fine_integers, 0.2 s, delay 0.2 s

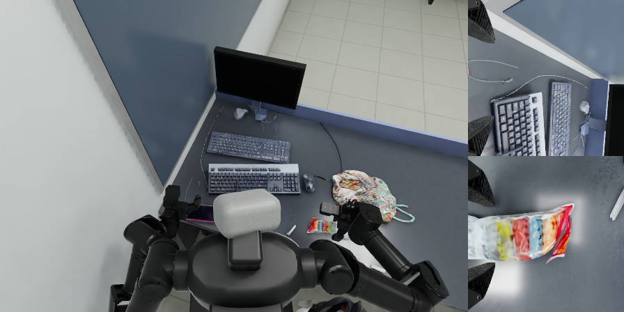R 266 -425 16, 6 9 -99, 96 -27 3, 74. L 380 234 184, 81 -12 -58, -14 -99 0, 92. Camera -163 20 1302, 55 0 -84, -1 -100 -1
26601,-42459,1589,-24707,-18728,-1587,7430,38042,23383,18418,27236,-1962,14115,9240

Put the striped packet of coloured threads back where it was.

26789,-42460,1791,-24735,-18748,-1637,4318,38042,23383,18419,27236,-1962,14115,9240
